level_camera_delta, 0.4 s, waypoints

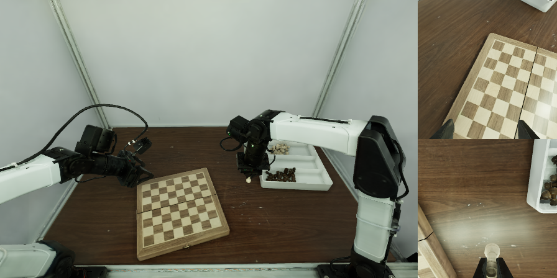R 138 541 464, -1 99 15, 100 1 -3, 12. L -213 494 444, 59 67 44, 61 -2 -79, 60. Camera 656, 0 63 78, 100 1 0

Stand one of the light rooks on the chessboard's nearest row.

R390500384504509500488 L500500500500500500499
